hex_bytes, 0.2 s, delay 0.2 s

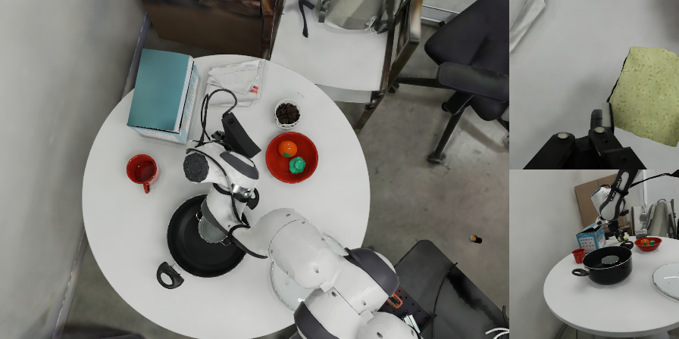R -50 1375 290, 25 91 33, 60 12 -79, 47. Camera 1471, 0 99 16, 100 0 0

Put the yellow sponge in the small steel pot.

7D88626A3812735892EA1
